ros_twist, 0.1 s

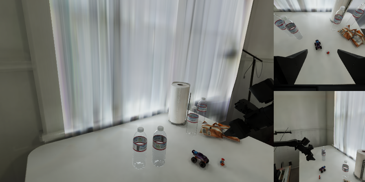R 379 -27 228, 66 -5 -75, -6 -100 2, 86. Camera 158 591 534, 79 -54 -28, -56 -83 3

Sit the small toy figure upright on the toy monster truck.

twist: {linear: {x: 0.053, y: -0.141, z: -0.348}, angular: {x: 0.02, y: 0.79, z: -0.15}}
gripper: {position: 0.086}
